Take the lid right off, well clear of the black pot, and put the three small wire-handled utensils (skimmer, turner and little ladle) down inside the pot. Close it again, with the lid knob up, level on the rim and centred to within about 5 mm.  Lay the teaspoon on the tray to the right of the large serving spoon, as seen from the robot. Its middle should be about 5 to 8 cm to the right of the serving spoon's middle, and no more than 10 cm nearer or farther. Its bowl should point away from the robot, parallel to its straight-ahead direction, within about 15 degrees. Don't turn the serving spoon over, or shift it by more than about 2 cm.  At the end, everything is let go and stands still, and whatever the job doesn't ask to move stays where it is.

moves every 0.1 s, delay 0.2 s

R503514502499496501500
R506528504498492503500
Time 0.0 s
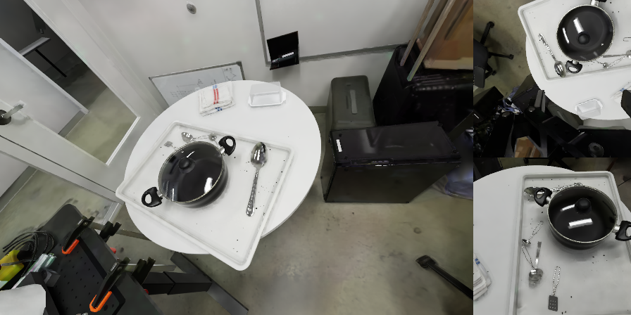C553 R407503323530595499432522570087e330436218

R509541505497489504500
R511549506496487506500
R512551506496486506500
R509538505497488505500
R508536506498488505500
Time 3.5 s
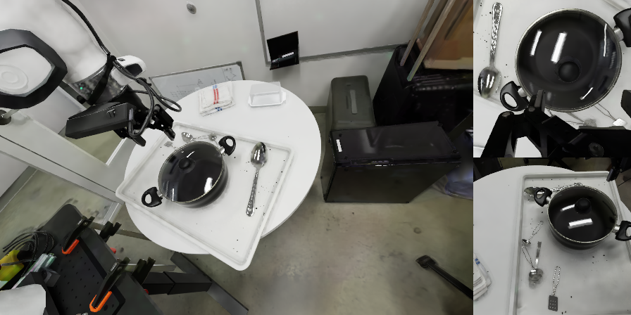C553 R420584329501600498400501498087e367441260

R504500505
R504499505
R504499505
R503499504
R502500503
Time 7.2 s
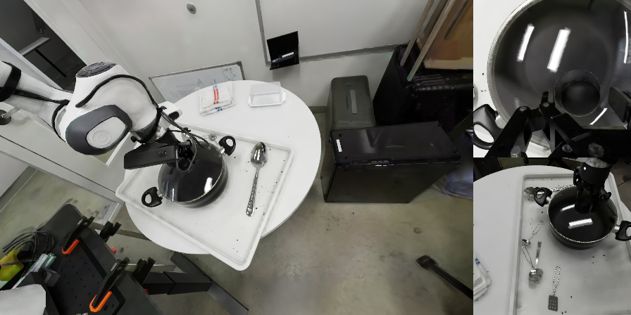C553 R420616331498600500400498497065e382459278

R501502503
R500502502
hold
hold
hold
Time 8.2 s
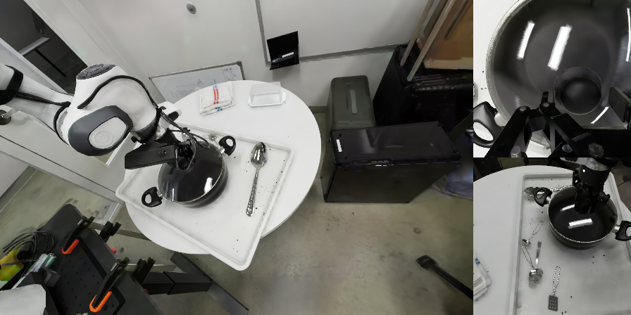C553 R420617332500600500400500497065e382460279

hold
hold
hold
R500499500500500500460
R500499500500500500460
R500499500500500500460
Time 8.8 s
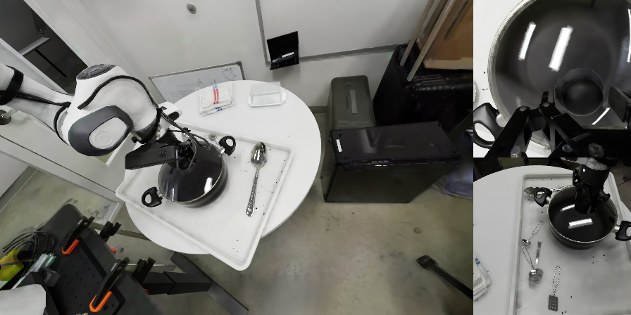C553 R420617332500600500400500497062e382460279

R500499500500500500460
R500499500500500500460
R500499500500500500460
R500499500500500500460
hold
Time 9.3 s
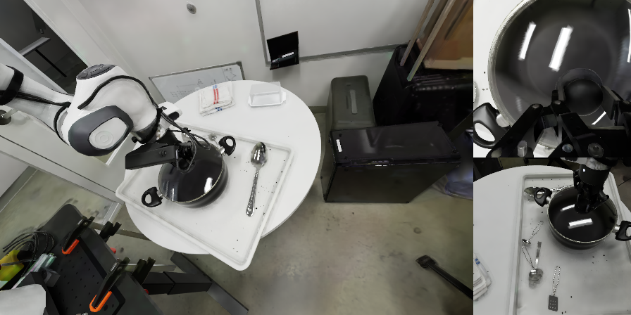C553 R420617332500600500400500497045e382459278

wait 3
R500484500
R500469500
R492449502500495500490
R483432503500491501490
R468439505500489501490
R455454504501489502490
R446471502501489502490
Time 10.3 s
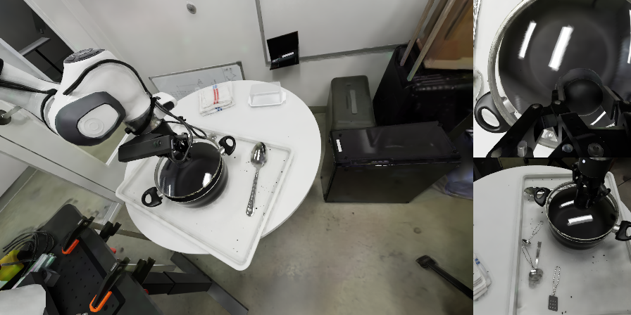C553 R419606335500600500400500493045e378454275

R455485499500491502490
R456491500500492502490
R458493503501493502490
R455492507502493502490
R463491507502494501490
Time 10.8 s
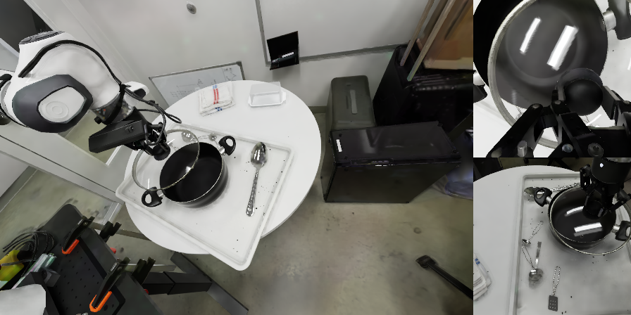C553 R402601338498600500402498481045e371448272

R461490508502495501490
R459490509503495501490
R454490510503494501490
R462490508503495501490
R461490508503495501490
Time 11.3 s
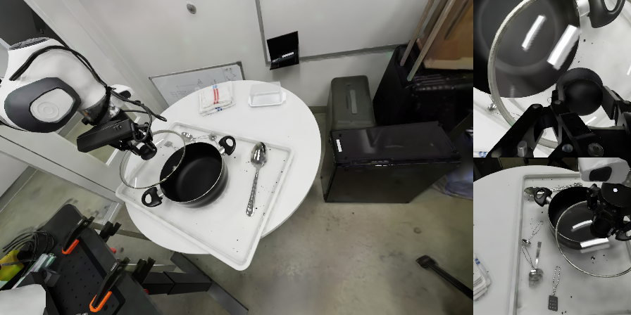C553 R387602342495600500404496473045e368448273

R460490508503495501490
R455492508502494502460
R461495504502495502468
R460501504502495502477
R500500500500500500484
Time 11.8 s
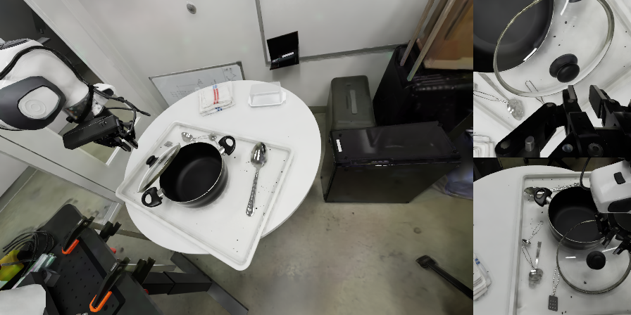C553 R373600347494600502406495465015e364448274

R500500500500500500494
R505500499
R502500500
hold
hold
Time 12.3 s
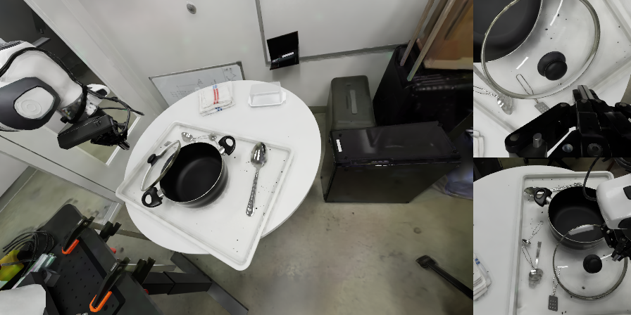C553 R370600348494600503407495464000e363448274

R501504502499500496540
R502509503497500492540
R501517505495500486540
R499525508493500482540
R499531509491501479540
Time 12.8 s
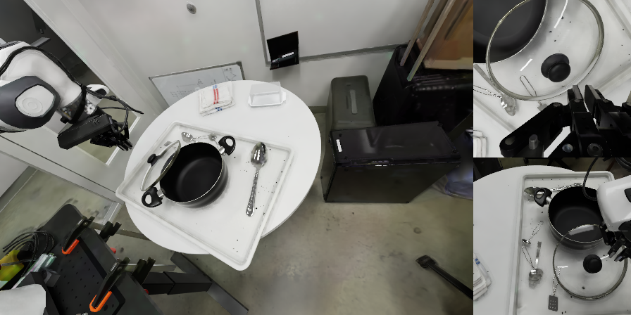C553 R372601348501600501407501463021e360449277

R500535511490501478536
R504537512490501477527
R506538513490501476518
R511540511492501480509
R513539509494501484500
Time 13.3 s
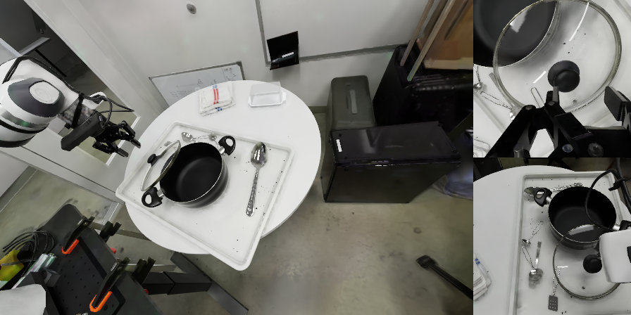C553 R370610350527596489410521462065e349455287

R515537506496500489500
R515532503496500491500
R513525502497500493500
R509520501498501495500
R507517500498500497500
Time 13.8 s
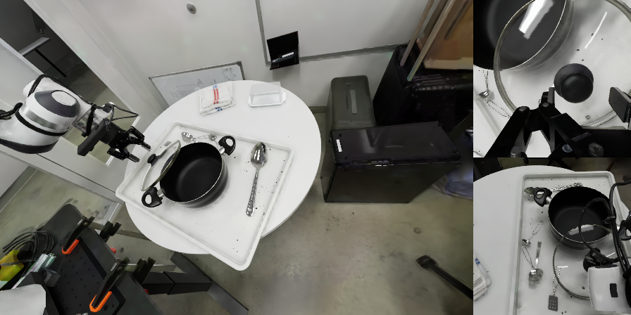C553 R374621351540590484414532461066e341465296

R506515499
R506515499
R505515498
R505516498
R503514499
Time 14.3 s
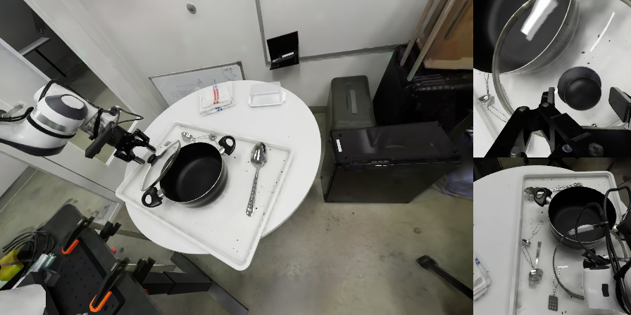C553 R376624351542589483414533460066e341469299

R502512500
R500510501
R500509501
R500509500
R500508500
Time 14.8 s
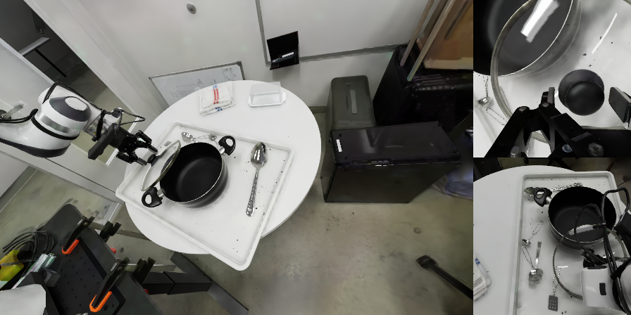C553 R377626351543589483414533460066e341470300

R500507500
R500504500
hold
hold
hold
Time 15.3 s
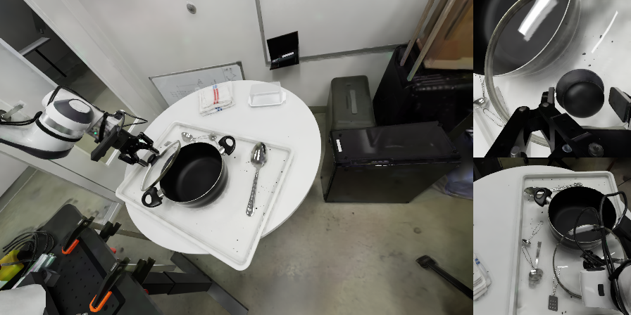C553 R377628351543589483415533460066e340472301

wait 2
R499498499
R499498499
R498498499
R498498499
R498498499
R498498499500500500460
R499498499500500500460
R499498499500501500460
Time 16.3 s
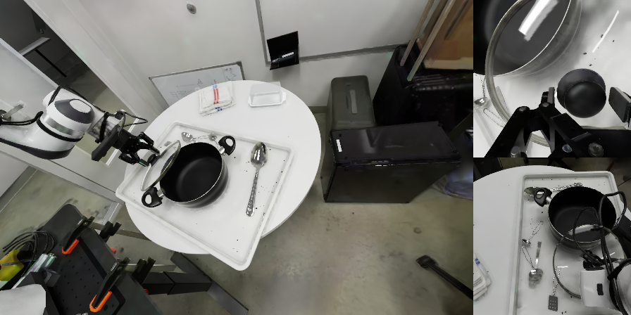C553 R377628351543589483415533460062e341472301

R499498499500501500460
R500500497500501500460
R501502495499501500460
R501502495499501500460
R501502495499501500460
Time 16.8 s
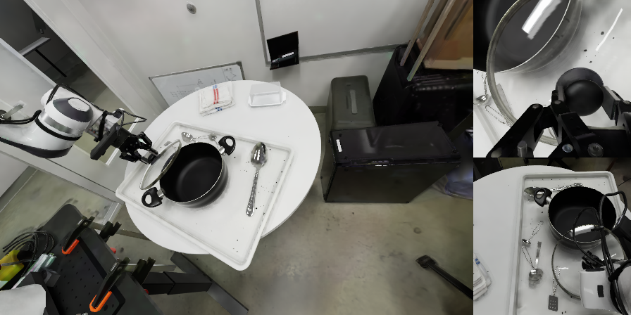C553 R377627352542589484415534460045e341471300

R501502495
R501502495
R501502495
R501502495
R496491498
R491481500
R477474501499498504490
R464468504501496508490
R465467508501496509490
R461470509503492513490
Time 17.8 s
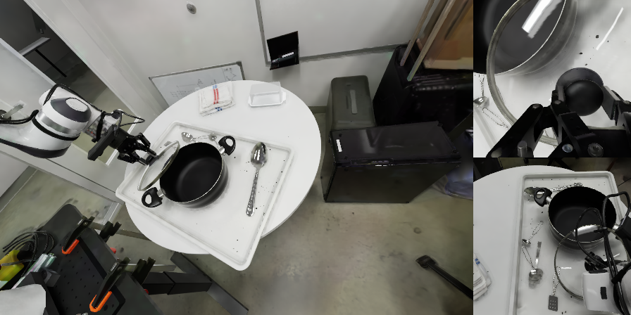C553 R373626350540590482414531460045e341469299

R458476508504490516490
R468481508504491514490
R472487508506491516490
R475492510507491519490
R477497512509491522490
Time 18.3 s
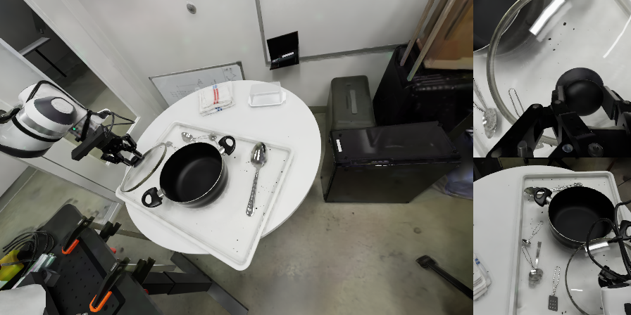C553 R359624349527595486413518455045e346465296

R482500512511491523490
R487506514512492523490
R490512515513492523490
R493510516510494517490
R495512517508496511490
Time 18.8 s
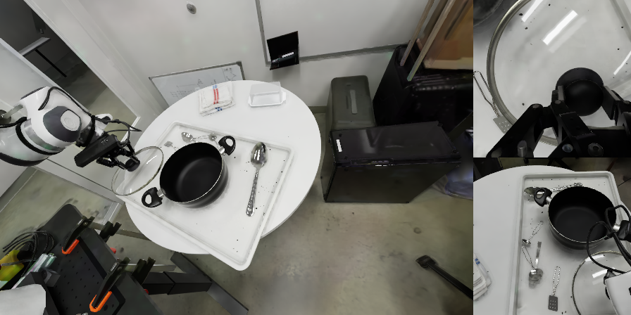C553 R352627348500600497414499449045e358466295

R496512519507496507490
R494510521507496504490
R494509522507496503490
R496508523506497502490
R499505523506497502490
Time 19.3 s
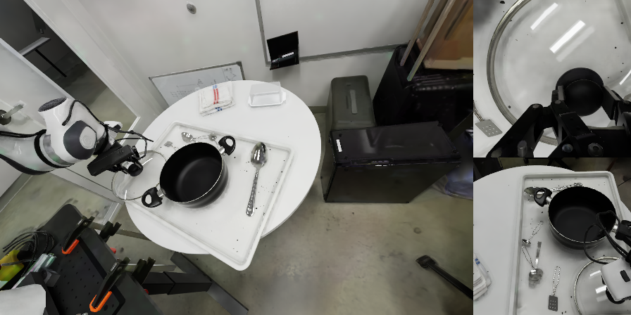C553 R351634347489599501416491447045e369471296

R501505524506497501490
R502505523505498501490
R502505522505498500490
R502504522505498500490
R502504521505497500490
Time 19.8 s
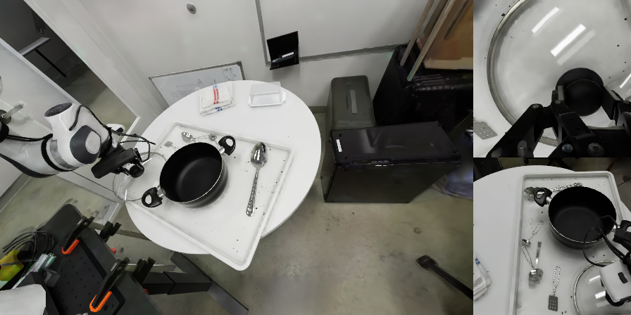C553 R350636347487599502416491447045e370474298

R502503521504497499490
R502503520504497499490
R502503520504497499490
R502503520504497499490
R502503520504497499490
R502502518504498499490
R501501512503499499490
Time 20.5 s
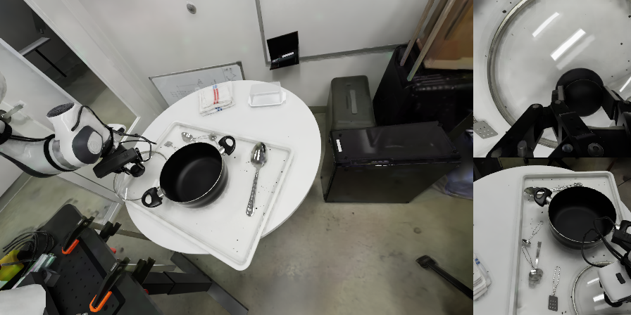C553 R350637349487599504416491446045e370475299

R501499506
R501499501
R501498499
R502498498
R502498498
